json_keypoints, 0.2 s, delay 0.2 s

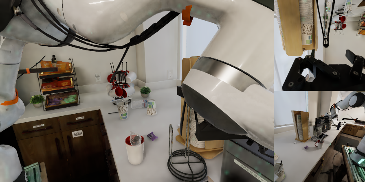R 571 -280 387, 58 81 -9, -81 58 3, 88. Camera 139 -556 519, 55 79 -27, 81 -59 -6
{"arm": {"points": [501.7, -376.9, 398.4, 615.3, -311.5, 385.9, 527.4, -248.1, 388.6]}}

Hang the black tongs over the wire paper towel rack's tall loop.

{"arm": {"points": [497.4, -390.5, 397.3, 610.7, -324.6, 384.1, 522.3, -261.6, 386.9]}}
